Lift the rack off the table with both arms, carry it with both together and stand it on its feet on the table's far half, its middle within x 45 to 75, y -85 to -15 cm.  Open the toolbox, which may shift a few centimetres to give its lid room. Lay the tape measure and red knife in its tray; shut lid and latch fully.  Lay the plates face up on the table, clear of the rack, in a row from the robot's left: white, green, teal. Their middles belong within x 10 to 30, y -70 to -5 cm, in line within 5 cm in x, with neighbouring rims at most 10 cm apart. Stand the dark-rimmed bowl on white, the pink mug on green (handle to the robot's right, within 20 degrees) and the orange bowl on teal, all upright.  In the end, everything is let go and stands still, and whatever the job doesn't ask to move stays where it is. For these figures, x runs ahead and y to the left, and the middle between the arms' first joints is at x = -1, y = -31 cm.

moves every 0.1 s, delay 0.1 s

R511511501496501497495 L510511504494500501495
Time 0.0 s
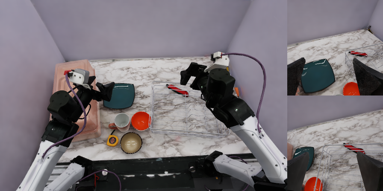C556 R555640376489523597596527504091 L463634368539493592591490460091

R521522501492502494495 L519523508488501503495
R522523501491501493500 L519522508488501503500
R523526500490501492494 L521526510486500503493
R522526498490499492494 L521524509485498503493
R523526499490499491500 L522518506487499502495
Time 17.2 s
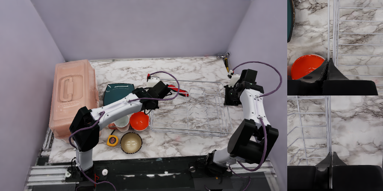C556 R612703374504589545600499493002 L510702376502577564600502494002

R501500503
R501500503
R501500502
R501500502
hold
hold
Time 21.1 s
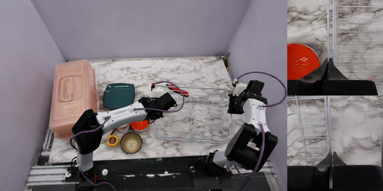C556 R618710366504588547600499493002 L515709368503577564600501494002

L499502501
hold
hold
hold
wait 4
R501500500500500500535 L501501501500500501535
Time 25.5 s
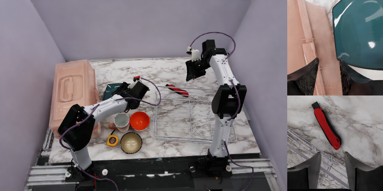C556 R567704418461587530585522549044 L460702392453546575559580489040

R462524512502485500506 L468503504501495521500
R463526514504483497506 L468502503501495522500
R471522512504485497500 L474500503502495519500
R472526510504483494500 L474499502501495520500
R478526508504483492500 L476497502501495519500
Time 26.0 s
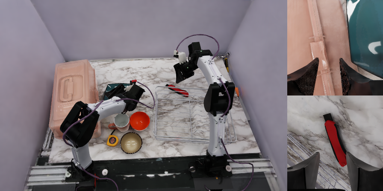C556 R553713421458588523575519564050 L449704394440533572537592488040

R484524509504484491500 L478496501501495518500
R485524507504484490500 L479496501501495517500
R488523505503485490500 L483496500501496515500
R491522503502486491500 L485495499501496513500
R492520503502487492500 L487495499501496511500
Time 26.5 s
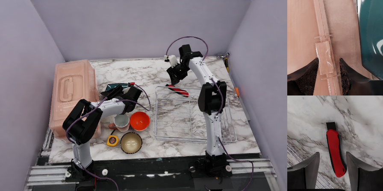C556 R548718423462590522565509576050 L443704394433524570521597487040

R495516501500491494500 L490496499502496508500
R496516499500491494500 L492497498502497505500
R495516499500490493500 L493498497502497504500
R495518497499489492500 L493498497502497503500
R494520497499488491500 L493498496502497502500
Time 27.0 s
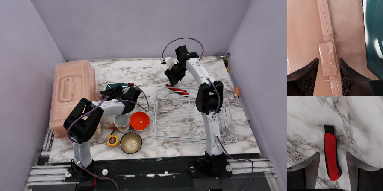C556 R547721425467592522556501583050 L442703395431519570514598487040

R495519496498490493500 L493499496501497502500
R497515495497492495500 L494500496
R498511496497495497500 L497500498
R499509496498497498500 L498500498
R498509495497497498500
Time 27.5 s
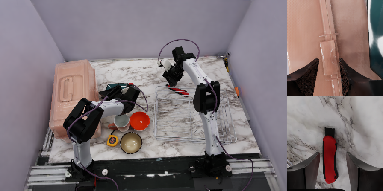C556 R545723425470593521550497586050 L440703394429517568513599489040

R498510494497498498500
R498510494497498498500
R498509495497499499500
R499507496
R500505497
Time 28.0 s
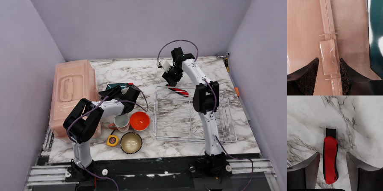C556 R545725424471594518549498587050 L440703394429517568513599489040

R501502499
R500499500
hold
hold
R500498501
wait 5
R499507501 L497500502
R499516501501502500500 L493500503
R499524501 L489500504
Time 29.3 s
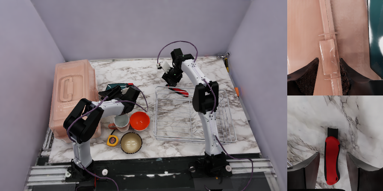C556 R545727424471594517549499587050 L439703394428517568513599489040

R499530500 L489499504
R499518502 L491497506501502498500
R498508505503501501500 L492495507502503498500
R499504504 L492494508502503497500
R499504501 L489495507502503497500
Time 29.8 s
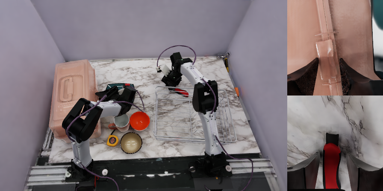C556 R545733424471594518549499587050 L434705394427516566510599487040

R500504499 L493495507502503497500
R500504499 L497495505502503497500
R500504498 L497495505501502497500
R500504498 L497495504501502497500
R500504497500501500460 L497495503501502497500
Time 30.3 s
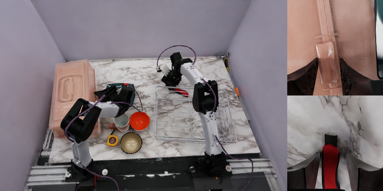C556 R545733424471594519549498587050 L433705395428516568511599488040

R500504498499501500460 L497495503501502497500
R500504497499500499462 L497495502
R501504497498500499469 L497496501
R501504497498500499469 L497496500
R501504497498500499469 L497497499
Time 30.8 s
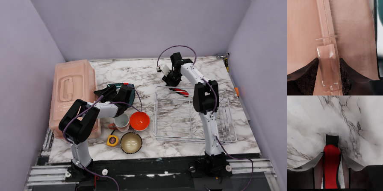C556 R545733424470593520550497587032 L433704396431519570513598487040

R501504497 L498491499
R501503497 L498486498
R501503498 L497480498502498499500
R501503498 L497474498502498498500
R501503498 L495469497504497494500
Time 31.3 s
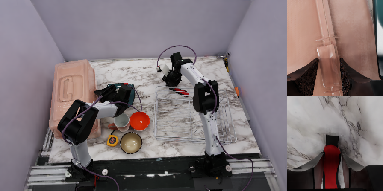C556 R545733424470593520550497587032 L433704396433522571515598485041

R501503498 L494464498506496490500
R504493501 L492456499508495485500
R507483505 L491451499509495482500
R509469507501501500490 L489445498510496479500
R510456507503503501490 L488441498510497477500
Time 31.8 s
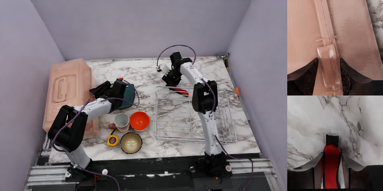C556 R545733424472595516550501587032 L428696395436533569534593487042

R509448510509507502490 L487439498510498476500
R508441517515512504490 L487440498509499476500
R510438523520517507490 L487443498509501476500
R511426529526521509490 L486448497508502475500
R509424533527517509490 L493468498504502482500
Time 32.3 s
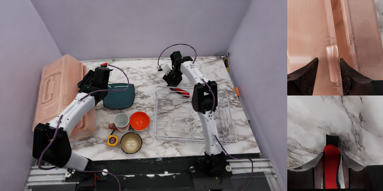C556 R547730422475595516559502581032 L419675394445542572561579501042

R506429534525512508490 L499489498499502490500
R505424538526511510490 L496501497495503489500
R508419539527513512490 L495495498496505483500
R508422535525511511490 L495494498497504485500
R507424531524508510490 L498498498497502489500
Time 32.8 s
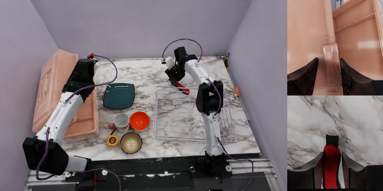C556 R550721428473591532570496571032 L413665392451545575572569506041

R503431524521505508490 L509508499495503494500
R500424525522505511490 L506506500495505490500
R499428523520504510490 L505505500496504491500
R500429522520503509490 L505505500496503492500
R500430522520501508490 L508508501496503494500
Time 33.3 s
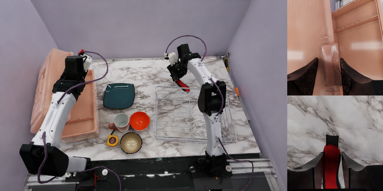C556 R551717431472589537575495566032 L410663392455547576577564506041

R499418524522503511490 L503503499496503490500
R499420523522502511490 L502502499496503491500
R500423522521502511490 L503503499496502492500
R500430517519501509490 L509507500496502495500
R500429518520501509490 L510508501496503494500
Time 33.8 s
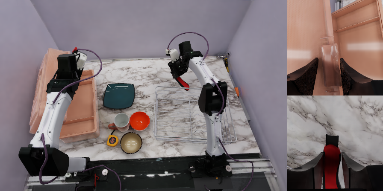C556 R551713433470586541577496564032 L408661391457549576580560506041

R499429518520501508490 L510508501496503494500
R499430518520500508490 L510508501496503495500
R500430518520500507490 L510508501496503495500
R500430518520500507490 L509508501496502496500
R500431518520500507490 L509508501496502496500
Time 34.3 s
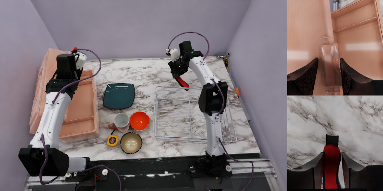C556 R550712433469586541577497564032 L408661391459550577581558506041

R495417516521501513490 L503503500497503492500
R496421515520501513490 L502503500497503493500
R491417511518502517490 L495498500498503490500
R489429507515502516490 L494497500499503491500
R481436498511502520490 L488494500499503488500
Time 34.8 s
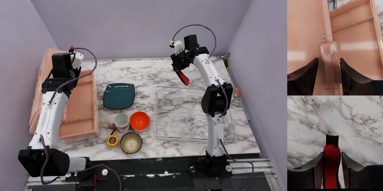C556 R549696436461576551579500561032 L408660390466554577586550503041

R475439490508501524490 L483493500500503487500
R478446490507501521490 L486495501500503490500
R475449483506500523490 L486497503500504489500
R471453480504500525490 L488498505499506488500
R476464482503499520490 L492500506498506490500
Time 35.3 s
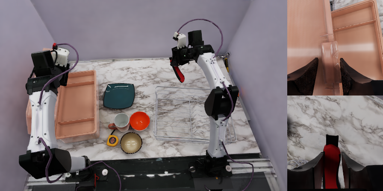C556 R542684432447566553580518558032 L400655388474556579593537504041

R473461481503499522490 L490500506499507489500
R469459479504499524490 L491500506500508488500
R466462471501499527490 L502491507499508492500
R464459469501500529490 L515483508499507497500
R462458470502499530490 L532479510500508494505
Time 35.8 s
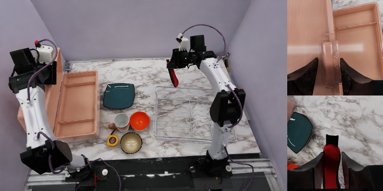C556 R536681424435557551576539552032 L394653387480558579596526505041

R462460470502499530490 L541476510503508489505
R465464471501499528490 L542485508504507482507
R469466473501500527490 L544495508505507477500
R472468474501501526490 L552505507504509475505
R475470475501501525490 L559507506506510474500
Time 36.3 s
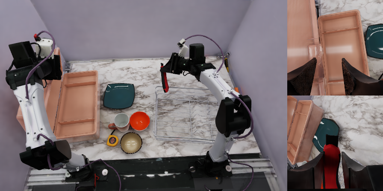C556 R525678412423539550561566543032 L406647387493559581600509501049

R480471481503501520490 L551502506507510480500
R482471482503501519490 L550496507509510482500
R482473480503501519490 L550494509510509483500
R485476481503501516490 L545497510509509486500
R484477478502501517490 L547500509508509483500
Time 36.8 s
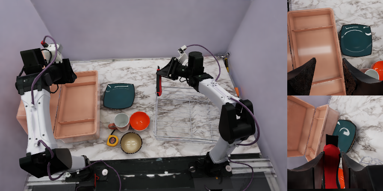C556 R519677405418527551548581534032 L422653386512557581599486496051

R485477478501503519490 L548500510508509481500
R488479481502503516490 L540498509508508485500
R488479480501504518490 L544498508507510482506
R488478480501506519490 L546496508507510480506
R487481474498508522490 L551500506505512476506
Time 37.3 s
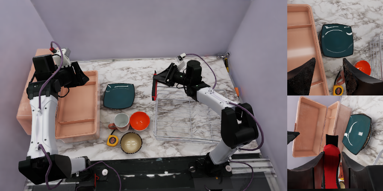C556 R514677398416518552535590525032 L434657386525552581594467492056

R485482471497508525490 L555502504503514474500
R485479472496510527490 L555500501502515474500
R487478473496511528490 L556500499501516474500
R489476474496513528490 L558499494500518475500
R492474475496513528490 L559499492500519476500
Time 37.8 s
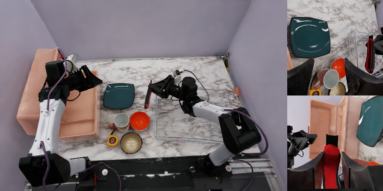C556 R507682386417510555517598508032 L449664386546547575581443487057

R497472484500512522490 L546495493502516482500
R503470493504510517490 L546496491501516483505
R507470500507508512490 L547497490500517483505
R508473500508506509490 L541497491501516487500
R506478497507504506490 L543500488498518486500
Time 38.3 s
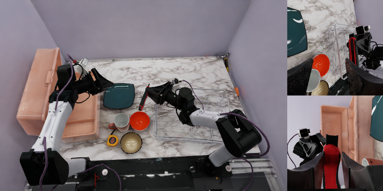C556 R504680381422501562501600500032 L466667382566539564563424482062

R506481496507503505490 L544502488496519485500
R505484496506503504490 L549508486493521483500
R502487497505501503490 L550512484490523482500
R500493499503501502490 L547508484490523482505
R499498499 L543503484491523482505
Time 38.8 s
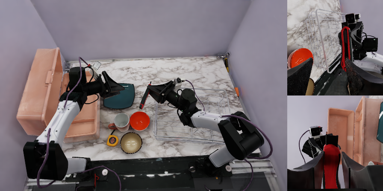C556 R506675381424494565497600505032 L479670378580533549547413482062

L533499487495518486500
R499503500 L530498486495518487500
R500504500 L527498486495517487500
R500503500 L527500486495517488500
R499503500 L525503485494517489500
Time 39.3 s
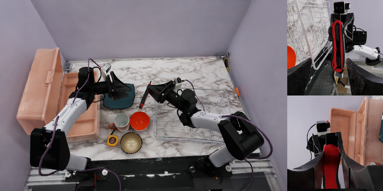C556 R506674381424492565496600507032 L490671375592523531528405488066

R499503500 L522501486495515490500
R499503500 L519499487496514490500
R500503500 L517500487497513492500
R500503501 L516501487497513492500
R500503501 L517501487497513492500
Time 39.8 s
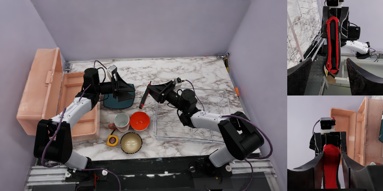C556 R506674381424492565496600507032 L494671373596516521518402494066

R500503501 L516503486497513492500
R500503501 L513503487498511494500
R500503501 L510502488500509496500
R499503500 L508501489502507498500
R500503500 L508502490503507498500
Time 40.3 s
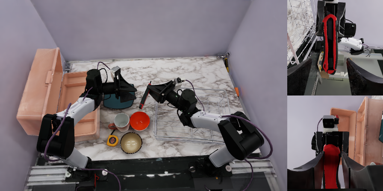C556 R506674381424492565496600507032 L497670372598511515511401498066

R500502500 L508504490503507499500
R500502500 L508504491503506499500
L507505492502505499500
L504504495501503500500
L501503498
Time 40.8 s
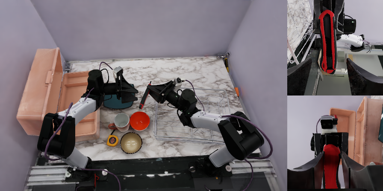C556 R506674381424493565496600506032 L499671369599510510510401496066

hold
hold
hold
L508501498
L515501495
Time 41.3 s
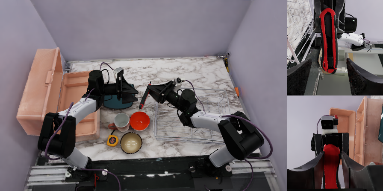C556 R506674381424493565496600506032 L499671369599510509510401495066

L522502492501500500500
L523503493
L523502495501496499500
L522501497500495499500
L515500501500495499500
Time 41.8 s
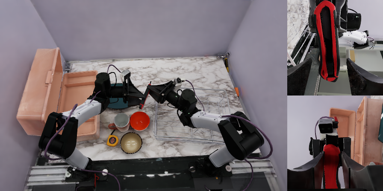C556 R506675381424493565496600506032 L508673363599510505510401494066

L508498505499495499500
L502498508499495499500
L500499507499495500500
L500500506499496500500
L500500505499496500500
